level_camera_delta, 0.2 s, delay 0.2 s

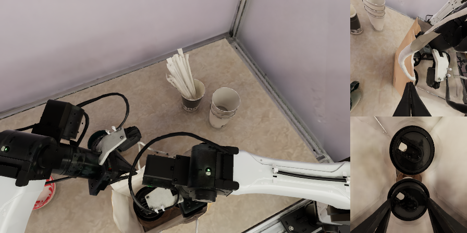R 18 597 79, -14 99 0, -42 -6 90, 70. L -98 515 107, 74 68 -2, 37 -43 -82, 2. Camera 762, 0 90 44, 100 0 0

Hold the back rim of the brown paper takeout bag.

R499511503500500501495 L500500500500500500498
